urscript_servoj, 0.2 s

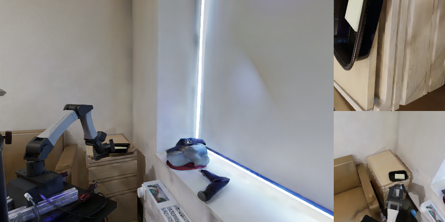R joints 14 148 77 30 -16 60, 500 206 15, 64 43 -64, -34 -59 -73, 52. Camera -395 -813 522, 89 45 -13, 45 -89 2
servoj([0.2398, 2.5832, 1.3403, 0.5206, -0.2724, 1.0405])
rq_move(75)

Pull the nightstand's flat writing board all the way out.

servoj([0.2547, 2.6804, 1.3981, 0.5345, -0.3092, 1.1081])
